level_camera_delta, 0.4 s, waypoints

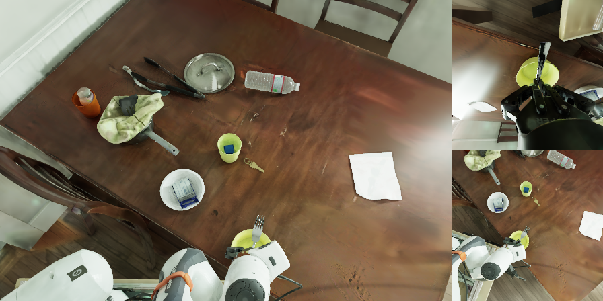R 66 943 162, 11 92 38, -96 1 27, 8. Camera 1011, -1 89 45, 100 1 0

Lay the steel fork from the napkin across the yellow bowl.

R500501498501501501492
